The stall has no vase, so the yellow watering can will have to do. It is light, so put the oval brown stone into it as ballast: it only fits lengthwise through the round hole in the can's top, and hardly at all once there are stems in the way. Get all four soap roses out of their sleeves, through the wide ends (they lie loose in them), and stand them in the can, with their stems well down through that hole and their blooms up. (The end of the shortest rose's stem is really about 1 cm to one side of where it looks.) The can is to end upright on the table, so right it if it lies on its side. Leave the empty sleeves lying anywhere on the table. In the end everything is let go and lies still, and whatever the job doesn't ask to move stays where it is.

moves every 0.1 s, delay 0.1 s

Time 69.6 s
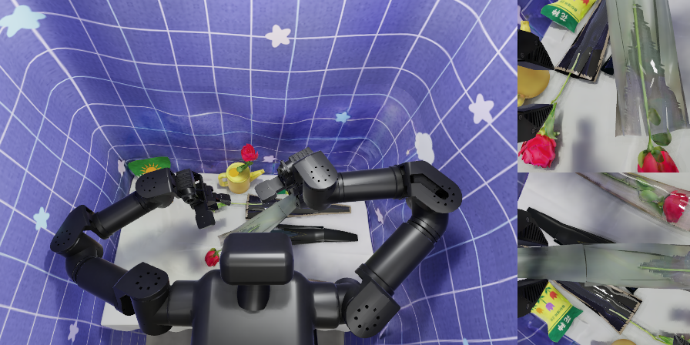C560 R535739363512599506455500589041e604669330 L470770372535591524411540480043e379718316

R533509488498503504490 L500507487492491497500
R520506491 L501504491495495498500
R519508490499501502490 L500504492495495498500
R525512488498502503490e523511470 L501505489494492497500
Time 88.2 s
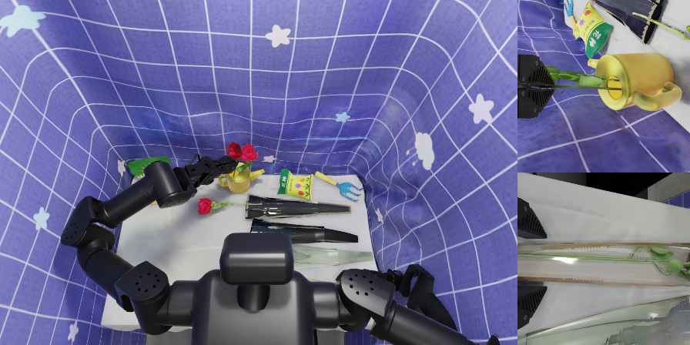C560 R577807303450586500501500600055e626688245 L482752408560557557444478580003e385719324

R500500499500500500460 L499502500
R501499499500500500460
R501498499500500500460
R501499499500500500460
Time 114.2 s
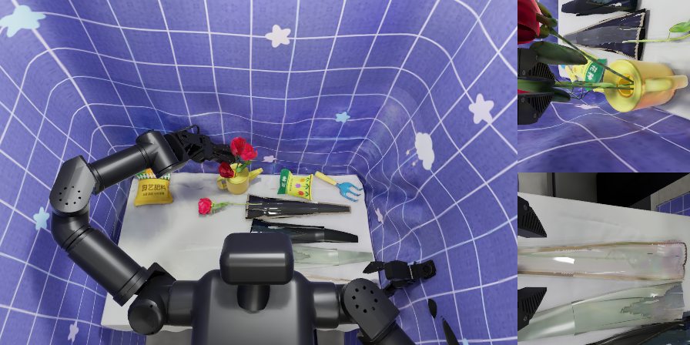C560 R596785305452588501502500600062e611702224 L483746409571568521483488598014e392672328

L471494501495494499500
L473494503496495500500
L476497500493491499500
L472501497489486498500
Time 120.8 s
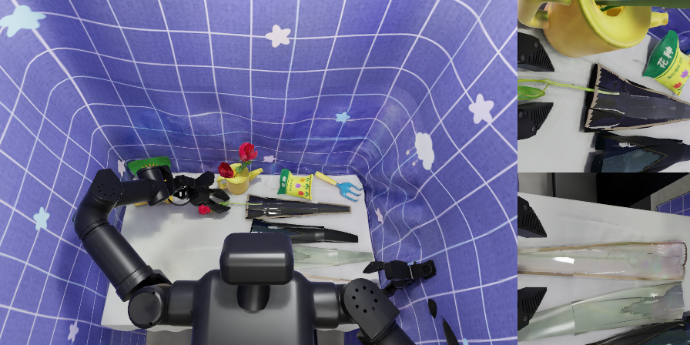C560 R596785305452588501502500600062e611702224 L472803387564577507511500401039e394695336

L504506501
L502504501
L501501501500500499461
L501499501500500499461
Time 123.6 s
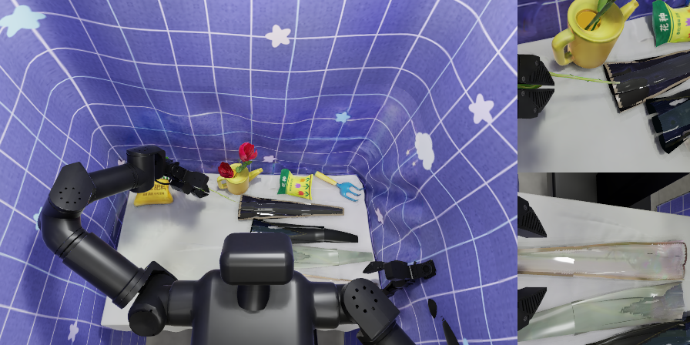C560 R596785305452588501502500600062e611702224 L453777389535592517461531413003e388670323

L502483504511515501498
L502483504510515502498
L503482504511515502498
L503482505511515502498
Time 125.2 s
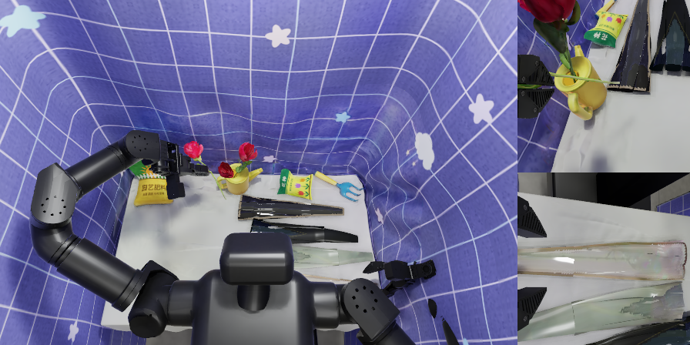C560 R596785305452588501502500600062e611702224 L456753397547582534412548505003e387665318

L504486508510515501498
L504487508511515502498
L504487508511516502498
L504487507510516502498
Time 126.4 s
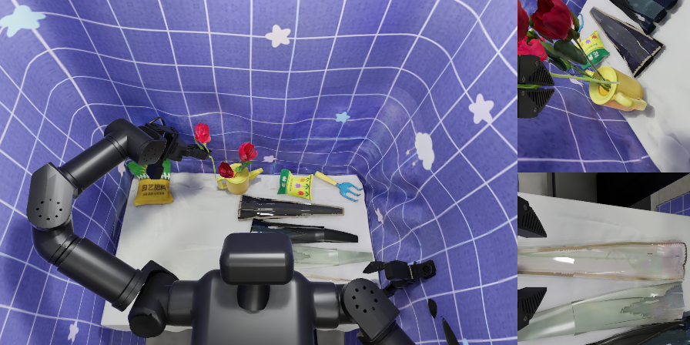C560 R596785305452588501502500600062e611702224 L460737407562572531441517579003e389663319

L520498500509517502498
L523501498508515502498
L522503498507512502498
L519503496505511501498
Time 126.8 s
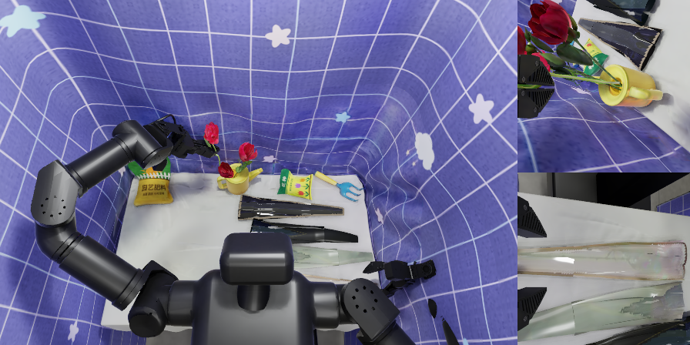C560 R596785305452588501502500600062e611702224 L468736409566571527460503592003e390664320

L511502497502506500498
L508502498502504501498
L510502498503506501498
L510502498502506501498
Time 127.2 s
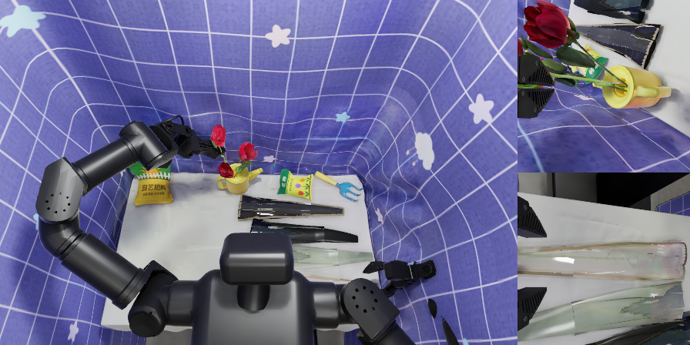C560 R596785305452588501502500600062e611702224 L472736408567570524468498595003e391664322

L508502498502505501498
L508500499502504500498
L508501498502504500498
L508502498502505501498
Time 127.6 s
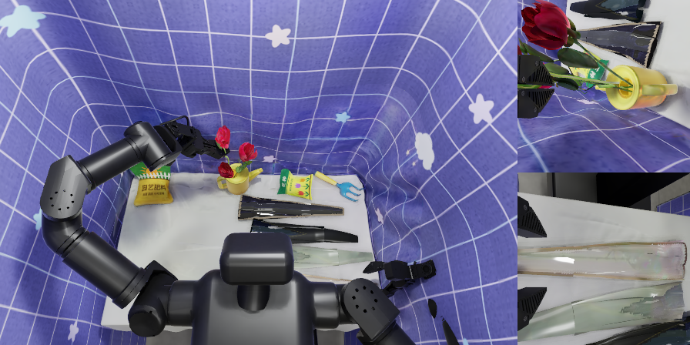C560 R596785305452588501502500600062e611702224 L476737408568570522475494597003e393664324

L506501498501503501498
L502500499
hold
hold
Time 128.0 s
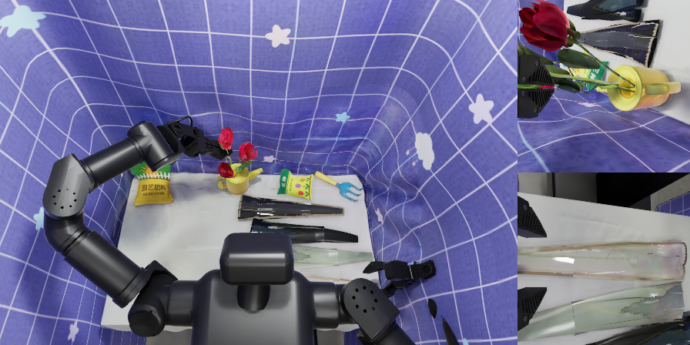C560 R596785305452588501502500600062e611702224 L478737408568571520479493597003e394664325

hold
L500508501
L501516503
L501525503
L500527503
L499528502
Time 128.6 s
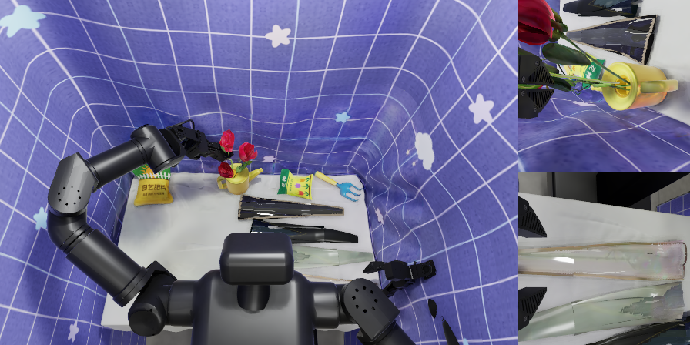C560 R596785305452588501502500600062e611702224 L479743409568570520479492597003e394666327

L499527501
L499526501
L499526501
L499516501
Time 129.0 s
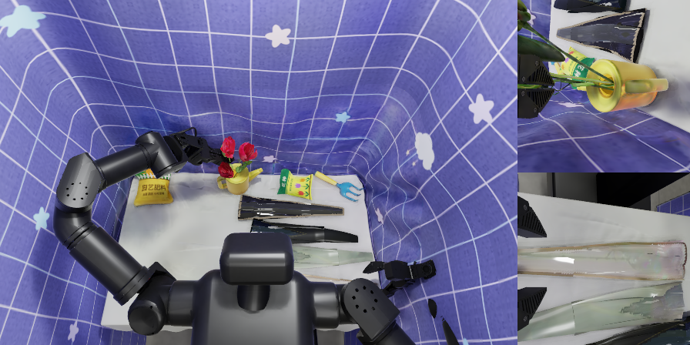C560 R596785305452588501502500600062e611702224 L478754410568570520479492597003e394670329

L499515500
L500515502
L499517500
L499510500
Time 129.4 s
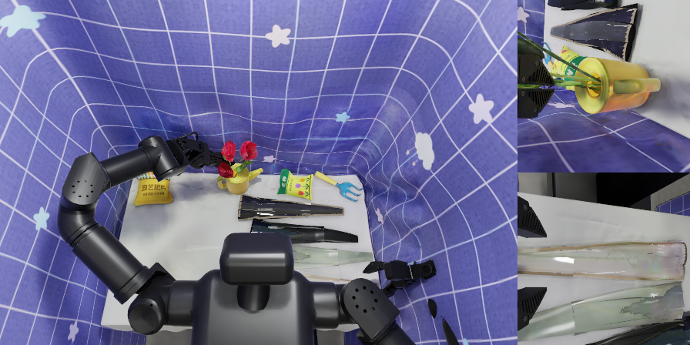C560 R596785305452588501502500600062e611702224 L478760410568570520479493597003e395673331

L499508501
L500508501
L499509500
L499509501
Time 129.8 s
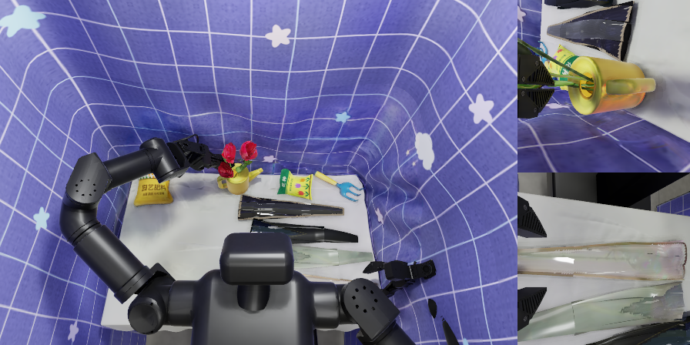C560 R596785305452588501502500600062e611702224 L478763410568570520479493597003e395675332

L499509501
L499509500
L499506500
L499503501
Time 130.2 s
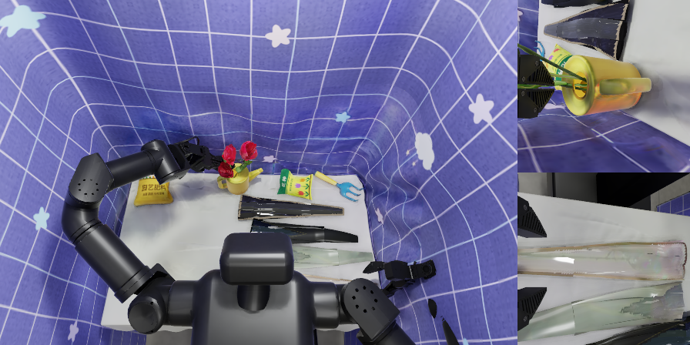C560 R596785305452588501502500600062e611702224 L478766410568570520479493597003e396676333

hold
hold
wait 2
L500501500500500500515
L500501500500500500515
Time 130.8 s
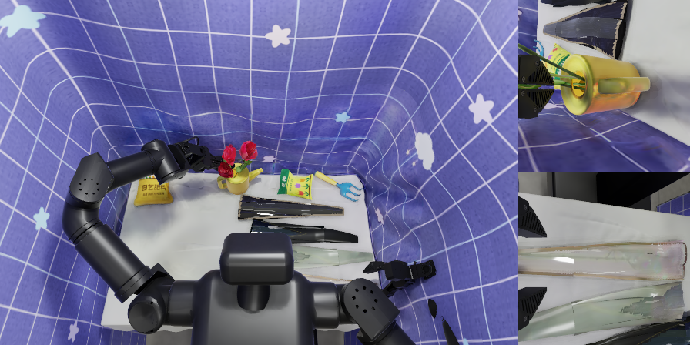C560 R596785305452588501502500600062e611702224 L478766411568570520479493597004e396676333

L500500500500500500512
L500500500500500500505
hold
hold
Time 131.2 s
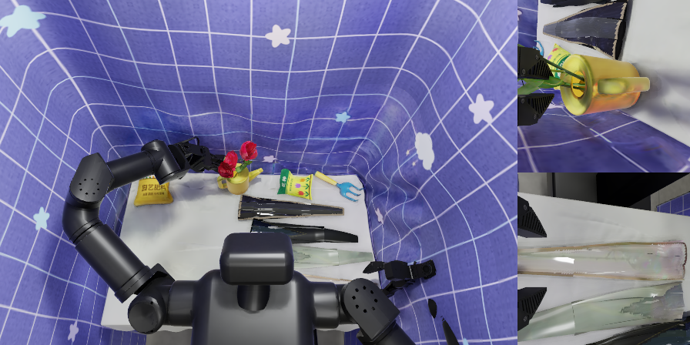C560 R596785305452588501502500600062e611702224 L478767411568570520479493597016e395677333

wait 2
L489499499
L478497499
L469495498
L467492497
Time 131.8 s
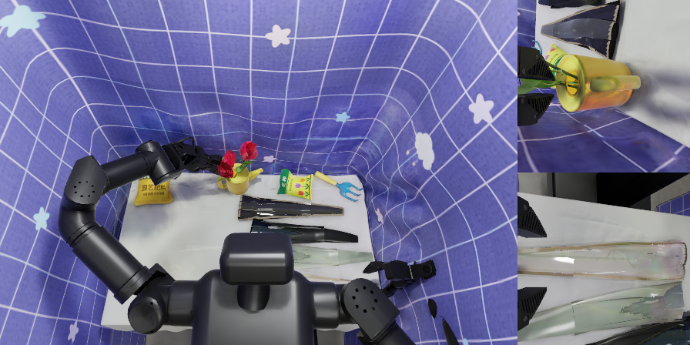C560 R596785305452588501502500600062e611702224 L472766410568571520479493597017e392677331

L472493497
L474491496500500499515
L472488493500500499515
L472488495501500500512
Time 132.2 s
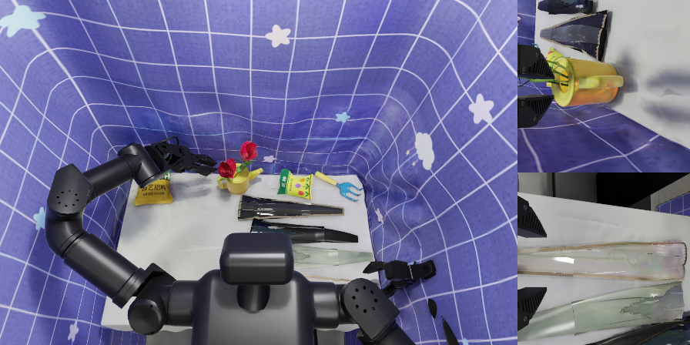C560 R596785305452588501502500600062e611702224 L460763408568570520479493598024e386677324

L484492496500500500505
L487494496500500500514
L486493496500500500513
L486493497500500500509
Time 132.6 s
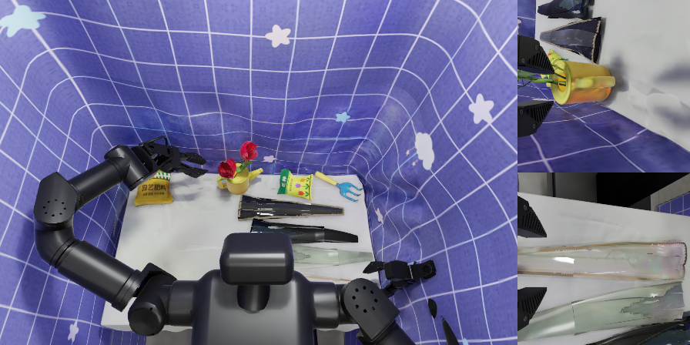C560 R596785305452588501502500600062e611702224 L452760406568571520479493598038e382677319

L490494497
L492496498
L493497498
L493497498
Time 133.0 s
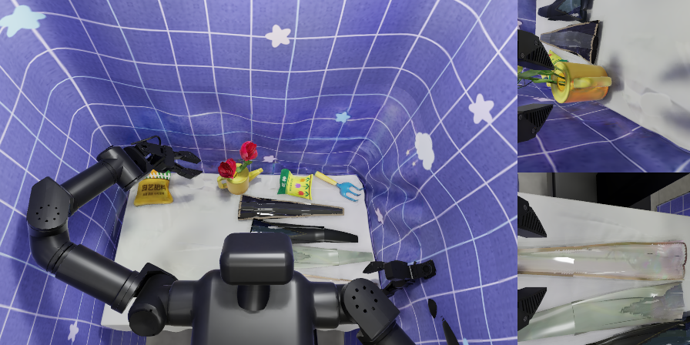C560 R596785305452588501502500600062e611702224 L448758405568571520479493598043e380677316

L493496498
L493496498
L495497498
L498499499
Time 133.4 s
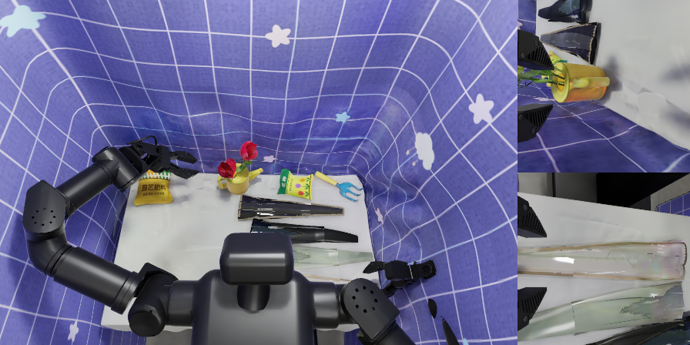C560 R596785305452588501502500600062e611702224 L445757405568571520479493598043e378678314

hold
hold
hold
hold
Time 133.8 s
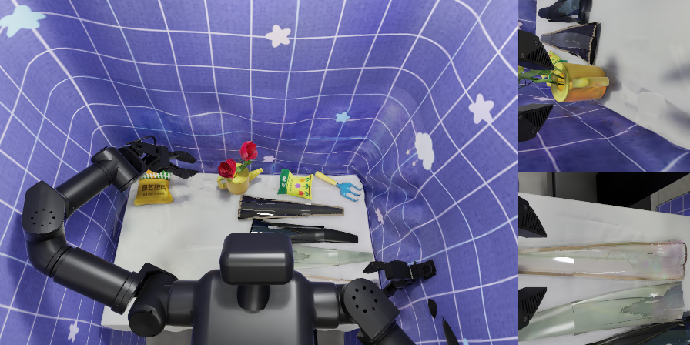C560 R596785305452588501502500600062e611702224 L444757405568571520479492598043e378678313

hold
hold
hold
hold
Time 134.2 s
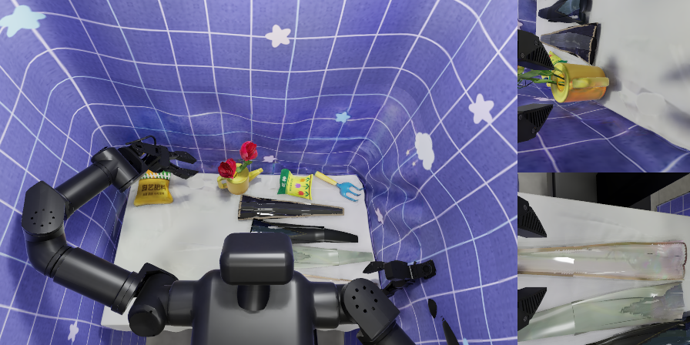C560 R596785305452588501502500600062e611702224 L445757404568571520479493598043e378678313

hold
hold
hold
hold
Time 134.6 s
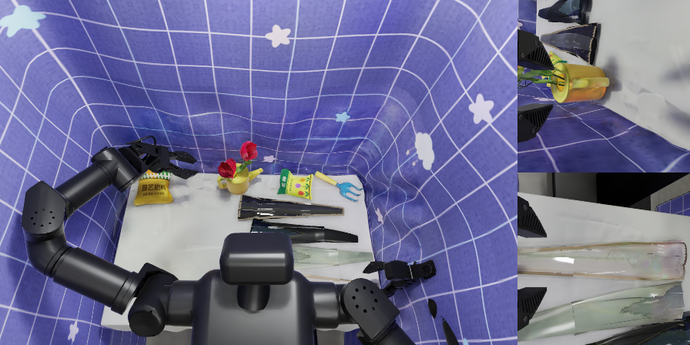C560 R596785305452588501502500600062e611702224 L445757404568571520479493598043e378678313

done
